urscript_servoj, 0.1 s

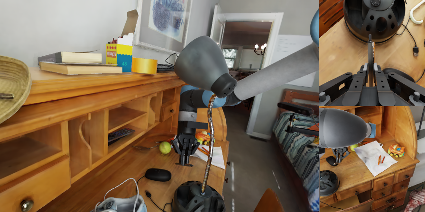R joints -211 -56 91 -107 -78 192, 590 -140 264, -15 34 -93, 72 68 14, 9. Camera 459 477 645, 38 -89 -26, -91 -41 10
servoj([-3.6882, -0.9821, 1.5956, -1.8684, -1.3533, 3.3482])
rq_move(227)

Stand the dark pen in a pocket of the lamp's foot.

servoj([-3.7430, -0.9028, 1.4037, -1.3597, -1.1693, 3.3624])
rq_move(255)
